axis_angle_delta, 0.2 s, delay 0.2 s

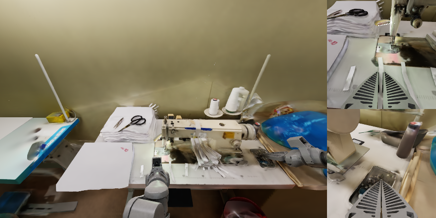R 561 -568 23, 62 33 -71, 47 -88 0, 0. L 475 58 21, 74 4 -67, 5 -100 0, 10. Base. Camera 52 24 664, 85 1 -53, 0 -100 -1

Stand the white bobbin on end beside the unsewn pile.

right position: 0.0 0.0 0.0; rotation: -0.12 -0.93 0.34 0.1
left position: 0.1 0.1 -0.2; gripper: 0.6
base: 0.0 0.0 0.0
